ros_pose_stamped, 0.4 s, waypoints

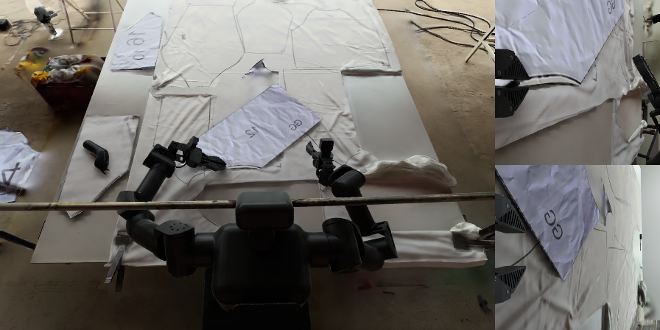R 555 -291 82, 88 1 -47, 1 -100 0, 43. L 477 154 23, -3 -86 -50, -100 2 1, 9. Camera -194 37 1166, 51 0 -86, -1 -100 0
right_pose: {position: {x: 0.5549, y: -0.2909, z: 0.0821}, orientation: {x: -0.857, y: -0.004, z: -0.515, w: 0.001}}
right_gripper: {position: 0.0428}
left_pose: {position: {x: 0.4774, y: 0.1539, z: 0.0229}, orientation: {x: 0.608, y: -0.618, z: 0.344, w: 0.361}}
left_gripper: {position: 0.0088}

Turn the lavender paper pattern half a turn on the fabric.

right_pose: {position: {x: 0.5549, y: -0.2912, z: 0.0821}, orientation: {x: -0.855, y: -0.007, z: -0.519, w: 0.003}}
right_gripper: {position: 0.0442}
left_pose: {position: {x: 0.4846, y: 0.1578, z: 0.0254}, orientation: {x: 0.593, y: -0.630, z: 0.344, w: 0.366}}
left_gripper: {position: 0.0000}
